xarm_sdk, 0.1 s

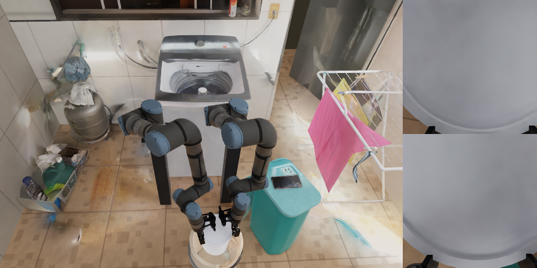R -514 -191 564, -1 11 -99, 98 18 1, 88. L -547 -20 562, 2 -14 -99, -98 -18 0, 87. Camera -1206 22 2107, 68 -3 -73, -3 -100 1
right.set_servo_cartesian([-514.4, -191.2, 563.7, 179.6, -6.2, 100.5])
right.set_gripper_position(850)
left.set_servo_cartesian([-547.3, -19.6, 562.1, -180.0, -8.1, -79.9])
left.set_gripper_position(849)

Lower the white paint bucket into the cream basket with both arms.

right.set_servo_cartesian([-517.2, -191.7, 544.7, 179.7, -6.7, 100.4])
left.set_servo_cartesian([-549.1, -25.8, 545.3, -179.9, -7.6, -79.4])
left.set_gripper_position(848)
